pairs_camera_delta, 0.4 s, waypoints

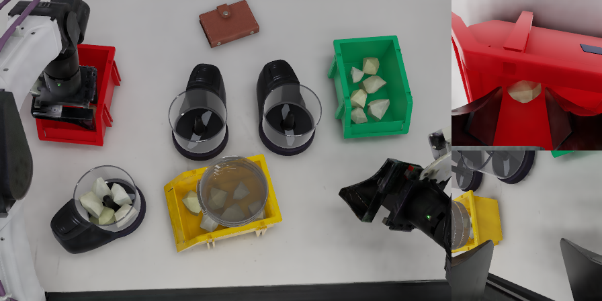R 225 68 790, -44 -45 78, 82 14 55, 85. L -259 -72 930, -21 44 87, -3 -89 45, 54. Camera 868, 0 -36 -93

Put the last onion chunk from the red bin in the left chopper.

R: position x=+0 y=+0 z=+0 rotation rx=+0.1 ry=+0.0 rz=+0.0 | L: position x=+0 y=+2 z=+3 rotation rx=-0.6 ry=+0.0 rz=+0.0 grip=-13
